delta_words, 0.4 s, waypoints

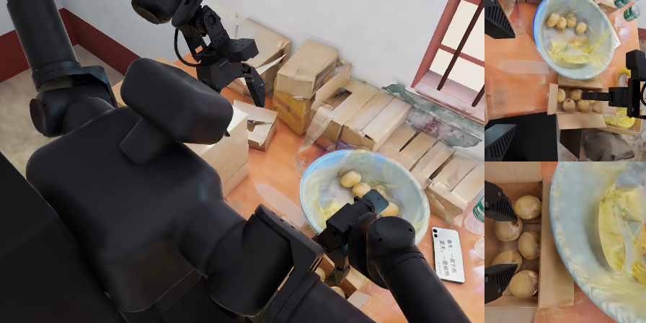R 185 905 394, -11 99 10, 64 14 -76, 60. L 9 665 621, 39 88 -27, -69 8 -72, 108. Camera 1011, 0 79 62, 100 0 0

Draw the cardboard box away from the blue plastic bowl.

R right 47 up 31 near 70 tipnear 7 close 18 L right 0 tipaway 0
